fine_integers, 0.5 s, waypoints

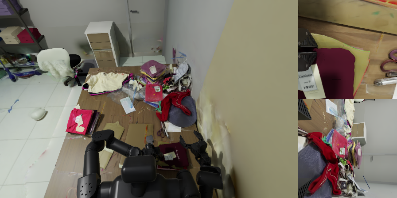R 375 -335 222, 93 27 -24, 27 -96 -2, 108. L 265 -130 51, 10 -26 -96, 6 -96 26, 9. Camera -86 -61 1187, 64 -1 -77, -5 -100 -3
37507,-33497,22241,-23166,-3032,-18084,10780,26494,-12982,5133,28719,982,1270,928

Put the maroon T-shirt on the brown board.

37507,-33497,22241,-23166,-3032,-18084,10780,26937,-13366,10522,27317,1055,1100,0
